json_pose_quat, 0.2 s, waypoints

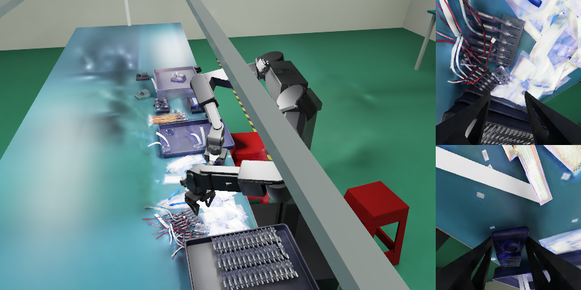R 298 -7 18, -4 -17 -98, 93 -37 3, 54. L 395 376 97, -6 8 -100, -78 -63 0, 60. Camera 436 1321 1048, -9 -82 -56, -99 11 0
{"right": {"position": [0.298, -0.007, 0.018], "rotation": [0.060, 0.825, 0.558, -0.066], "gripper": 0.054}, "left": {"position": [0.395, 0.376, 0.097], "rotation": [0.020, -0.902, 0.429, 0.045], "gripper": 0.060}}

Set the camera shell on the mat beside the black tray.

{"right": {"position": [0.293, -0.007, 0.014], "rotation": [0.053, 0.828, 0.554, -0.073], "gripper": 0.037}, "left": {"position": [0.395, 0.375, 0.096], "rotation": [0.019, -0.901, 0.430, 0.048]}}
